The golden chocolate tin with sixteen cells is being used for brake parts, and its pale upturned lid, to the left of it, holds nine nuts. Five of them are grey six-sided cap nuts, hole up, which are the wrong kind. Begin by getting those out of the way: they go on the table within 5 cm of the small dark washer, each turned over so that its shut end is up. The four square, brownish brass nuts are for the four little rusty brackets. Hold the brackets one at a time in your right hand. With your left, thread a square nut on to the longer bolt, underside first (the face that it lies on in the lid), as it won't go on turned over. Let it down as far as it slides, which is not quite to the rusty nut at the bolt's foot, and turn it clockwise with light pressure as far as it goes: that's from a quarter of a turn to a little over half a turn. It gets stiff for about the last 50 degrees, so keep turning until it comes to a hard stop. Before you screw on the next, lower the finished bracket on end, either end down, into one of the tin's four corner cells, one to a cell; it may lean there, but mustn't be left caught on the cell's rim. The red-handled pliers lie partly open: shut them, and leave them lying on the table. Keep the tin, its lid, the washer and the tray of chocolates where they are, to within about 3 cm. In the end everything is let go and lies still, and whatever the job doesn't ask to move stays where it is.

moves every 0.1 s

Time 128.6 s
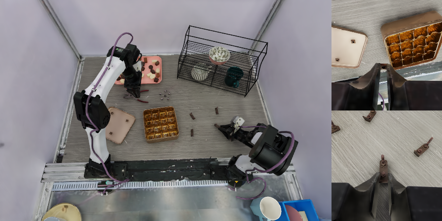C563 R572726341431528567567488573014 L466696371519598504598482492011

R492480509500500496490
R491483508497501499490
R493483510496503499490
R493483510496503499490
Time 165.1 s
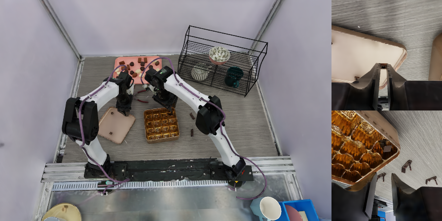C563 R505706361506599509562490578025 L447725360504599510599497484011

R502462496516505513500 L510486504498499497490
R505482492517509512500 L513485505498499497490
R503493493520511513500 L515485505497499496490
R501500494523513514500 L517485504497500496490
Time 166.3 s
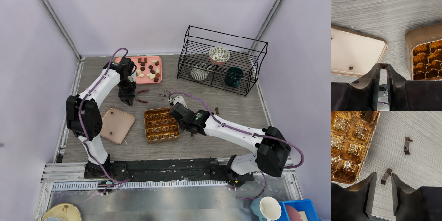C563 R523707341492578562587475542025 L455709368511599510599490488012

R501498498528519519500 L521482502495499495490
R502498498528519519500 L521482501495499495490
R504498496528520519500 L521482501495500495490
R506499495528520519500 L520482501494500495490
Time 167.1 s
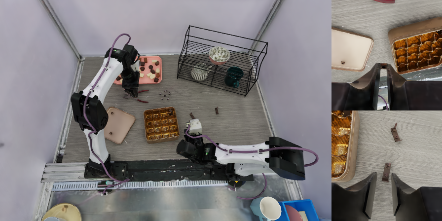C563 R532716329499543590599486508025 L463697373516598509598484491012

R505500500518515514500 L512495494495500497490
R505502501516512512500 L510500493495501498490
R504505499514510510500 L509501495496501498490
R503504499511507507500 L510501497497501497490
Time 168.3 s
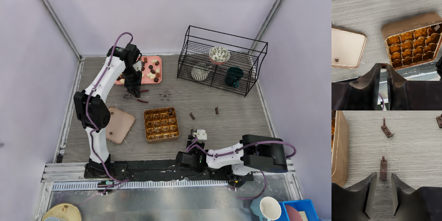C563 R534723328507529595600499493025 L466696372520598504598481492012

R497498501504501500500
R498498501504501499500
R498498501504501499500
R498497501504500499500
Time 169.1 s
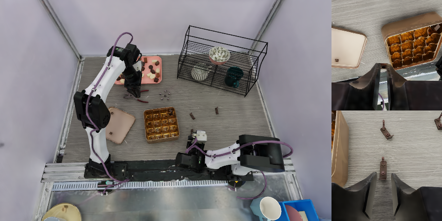C563 R535723328508526596600498492025 L466696372520598504598481492012

R497498500
R497499500
R498499500
hold
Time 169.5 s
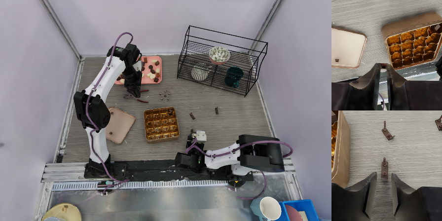C563 R534722328507525596600499493025 L466696372520598504598481491012

hold
hold
hold
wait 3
R501506503500500500511
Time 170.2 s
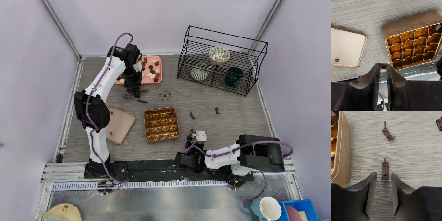C563 R534722328507525596600499493026 L466696371519598503598481491012

R501511506500500500511
R501514507500500500509
R504516507
R503514506
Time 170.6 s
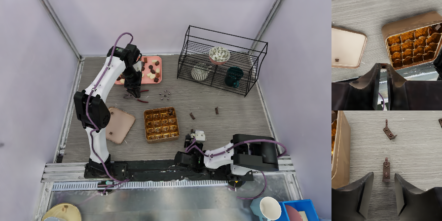C563 R533725330507524597600499493036 L466696371519598503598481491012

R502513506
R503511504
R504512503
R503513502
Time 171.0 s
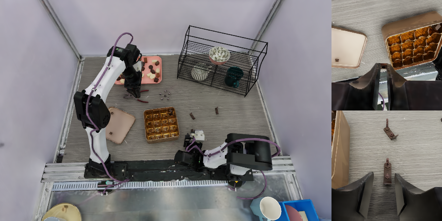C563 R533727331507523597600500492036 L466696371519598503598481491012

R504513501
R505511500
R504507500
R505507500
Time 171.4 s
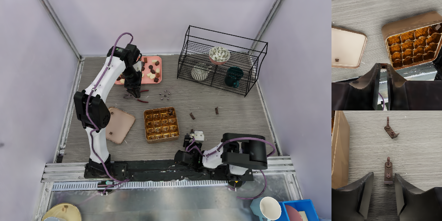C563 R532728331507523597600500493036 L466696371519598503598481491012

R506507500
R506507500497499499500
R505507499497499499500
R501505499
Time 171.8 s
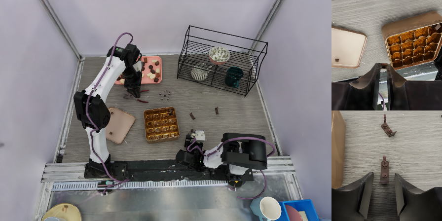C563 R534729331507524597600500493036 L466696371519598504598481491012

R499502499
hold
hold
hold
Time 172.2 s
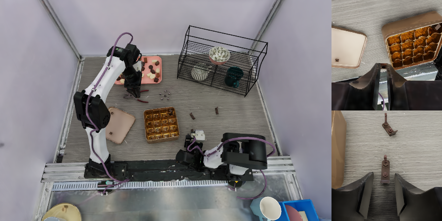C563 R534729331507525597600500493036 L466696371519598504598481491012

R501501500500500500464 L506500494
R501501500500500500464 L512501489
R500501500500500500477 L517501484
R499501500500500500487 L523501484
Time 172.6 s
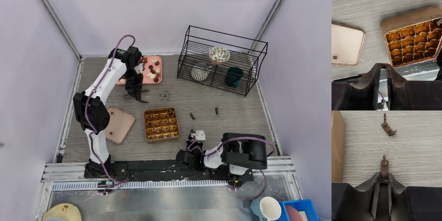C563 R534729331507525597600500493014 L468696367518598502598482490012

R499501500500500500487 L522502487502499499490
R499501500500500500487 L520503490502498499490
R493488501501500507490 L517505493502497499490
R486475502502500515490 L517505494502497499490
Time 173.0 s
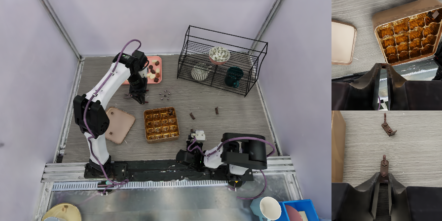C563 R533729331506525597600501493014 L473697362519598502598482489012

R482461504502500514490 L515505497502497499490
R482450506503501510490 L513504499502498499490
R483447507503502503490 L511504500502498499490
R489461506502502498490 L508504501502498499490
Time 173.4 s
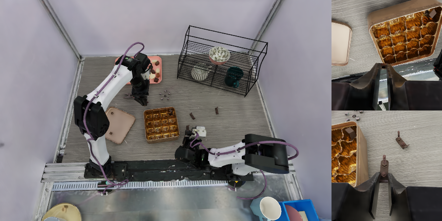C563 R527716332502525597599515495014 L475698361519598503598482489012

R492464506502502494490 L507504501
R493464507502502492490 L507504502
R487454509502502493490 L506505503
R488459507502502497490 L506505503
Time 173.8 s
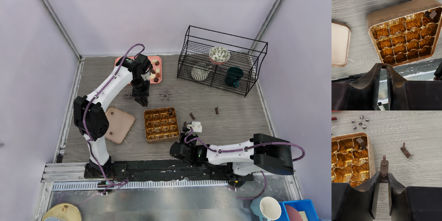C563 R522708334503525597599510494014 L475699360519598504598482490011

R487460508502502496490 L506503503
R486463508502502494490 L506502503
R480457511502502493490 L506501503
R483464509503502495490 L506501502
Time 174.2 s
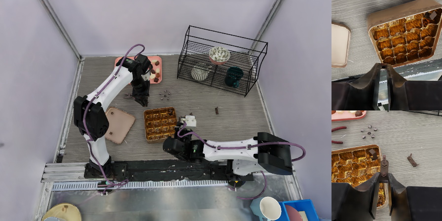C563 R516698337504525597599508494014 L475700361519598504598482490011

R482469510503502493490 L505501502
R481472511502502492490 L505501502
R473466515503503491490 L503501502
R466465517503503493490 L502501501
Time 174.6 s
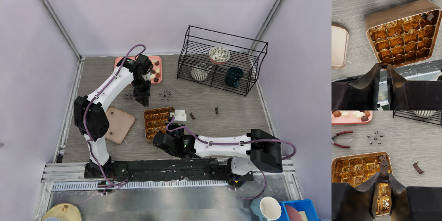C563 R507692340505525597600502494014 L477700361520598505598481490011

R464470517503503492490
R465476517503503491490
R466485518503503490490
R467491518504503491490
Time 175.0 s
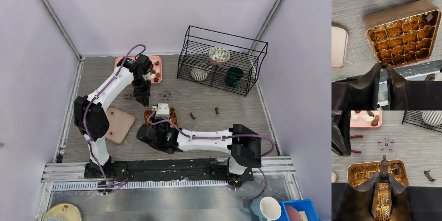C563 R494689345507525597600494494014 L477700361520598505598481491011

R468494518504503491490
R470502516505503492490
R472506516505504495490
R476508514506504497490
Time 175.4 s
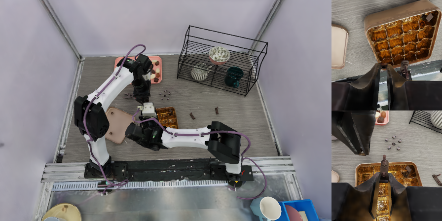C563 R483697349509525596599483495014 L477700361520598505598481491011

R483500512506504499490
R488496511507504501490
R490492510507504503490
R489492510507505504490
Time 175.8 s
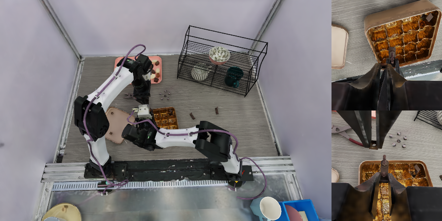C563 R479704350509525596598479496014 L477700361520598505598481491011

R490493509507505504490
R492492508507505503490
R495488507507505504490
R495486507507505504490
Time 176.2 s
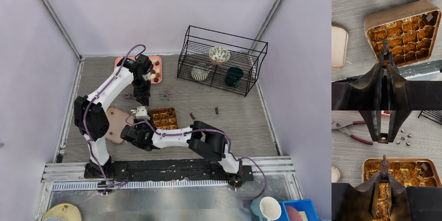C563 R477709351510525596598478496014 L477700361520598505598481491011

R495484507507505504490
R494485507507505504490
R495486507507505504490
R497484507507505504490
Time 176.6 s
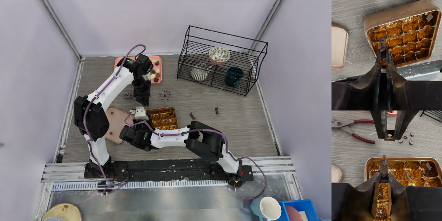C563 R476711351510525596598478496014 L477700361520598505598481491011

R498482507507505504490
R499479506507505504490
R499478506507505504490
R500479506507505503490
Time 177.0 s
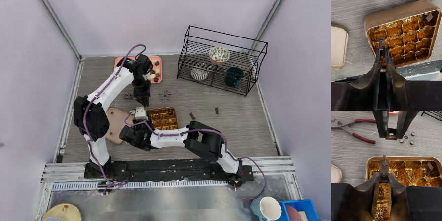C563 R476711352510525596598479496014 L477700361520598505598481491011

R500479506507505503490
R500480505507504503490
R502485504505504502490
R503491502503503501490
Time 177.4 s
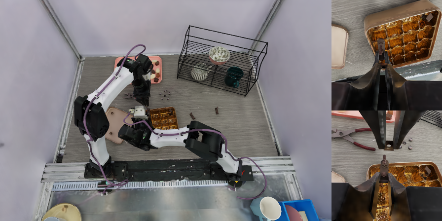C563 R475707353512520597598482492014 L477700361520598505598481491011

R502494501
R502498500
R502501499
R502502499
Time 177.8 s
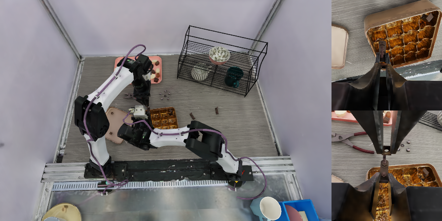C563 R475706353514519597598482490014 L477700361520598505598481491011

R501502499
hold
hold
hold
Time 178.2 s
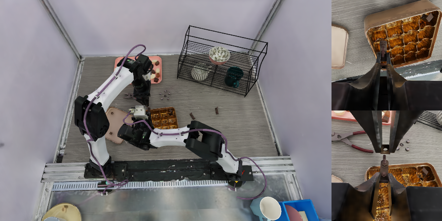C563 R476706353514519597598481490014 L477700361520598505598481491011

hold
L500502501
L500505501
L500507501
L501509501
L501511501
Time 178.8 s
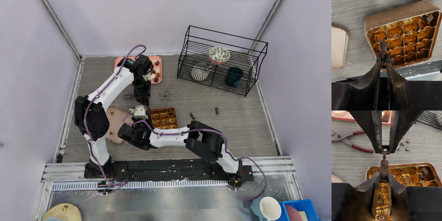C563 R476706353514519597598482490014 L477701361520598505598481491011

L501512502
L501510502
L501507501
L501505501
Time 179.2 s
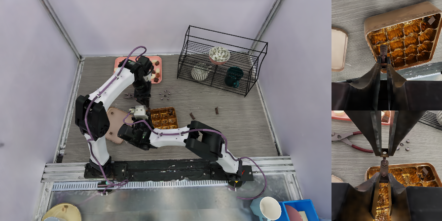C563 R476706353514519597598482490014 L477702362519598505598481491011

L500504500
L500504500
L500504500
L500503500
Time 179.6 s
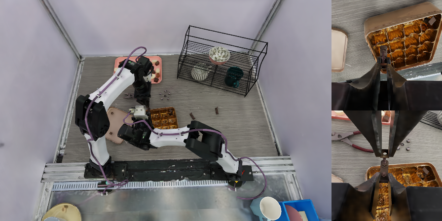C563 R476706353513520597598482490014 L477703361519598505598481491011

hold
hold
hold
hold
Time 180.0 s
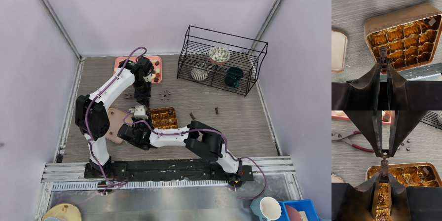C563 R476706353513520597598482490014 L477703362520598505598481491011

hold
L499494499
L499488498
L498480496
L497473494
L498474496
L498478496
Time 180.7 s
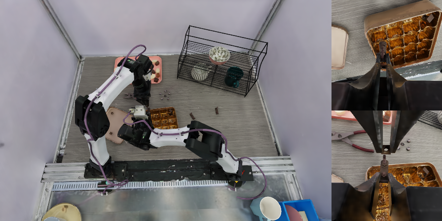C563 R476706353513520597598482490014 L477700361519598505598481491011

L498487496
L499492497
L500495499
L500497499
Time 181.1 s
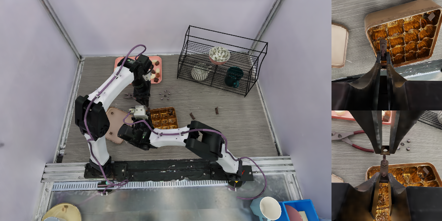C563 R476706353513520597598482490014 L477700361519598504598482491011

L500497499
L500496499
L500495500
L500494500
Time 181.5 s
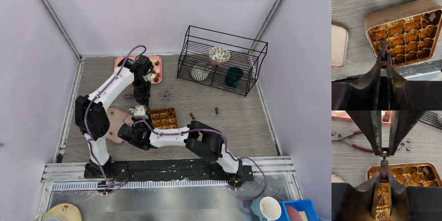C563 R475706353513520597598482490014 L476701361519598504598482491011

L500494500
L500494500
L500494500
L500495500
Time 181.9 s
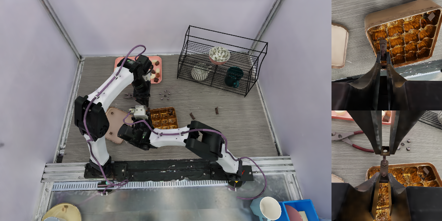C563 R475706353513520597598482490014 L476700360519598505598481491011

L500497500
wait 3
L500503500
L500505501499500501490
L501507501498500502490
L501509501498500502490
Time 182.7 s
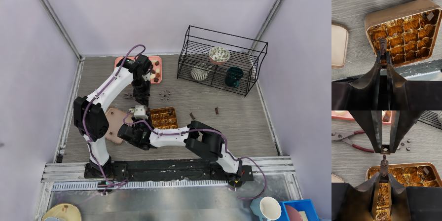C563 R475706353513520597598482490014 L476699360519598505598481491011

L501512502497500503490
L500514502497500503490
L500514502497500503490
L500513502497500502490
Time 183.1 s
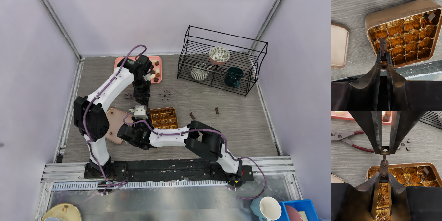C563 R475706353513520597598482490014 L476700360518598505598482490011

L501512502497500502490
L501512502497500502490
L501512502497499502490
L501512502497499502490
L501510502497499502490
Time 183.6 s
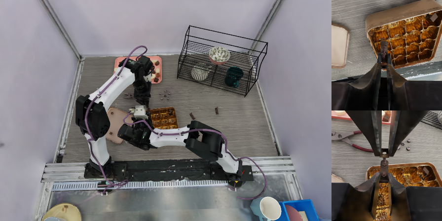C563 R475706353513520597598482490014 L476702361517599503598484490011

L500506502
hold
L501497501
L501496501
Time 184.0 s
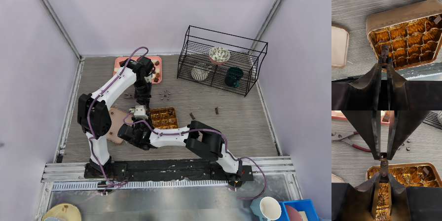C563 R475706353513520597598482490014 L476704361516599502598485491011

L501496501
L501496501
L500496501
L500497501
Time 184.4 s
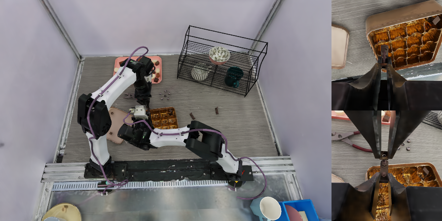C563 R475706353513520597598482490014 L477703361516599502598484492011

L500498500
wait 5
L500500499
L500502499
L500503500
L500505500
L500505500
L500505500
L500505500
L500505500
L500505499
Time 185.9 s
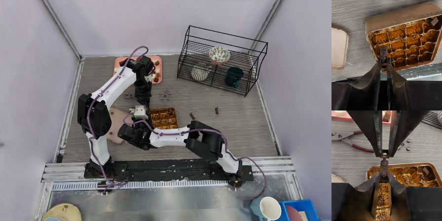C563 R475706353513520597598482490014 L477703362516599503598484491011

L499504498
L499504498
L499502498
hold
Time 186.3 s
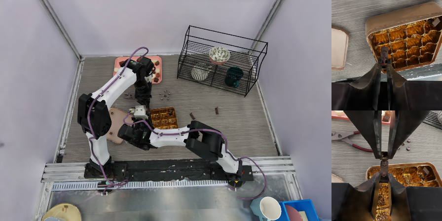C563 R476706353513520597598482490014 L477705361516599503598484491011

hold
hold
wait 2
L499500499499492499490
L499500498498484499490
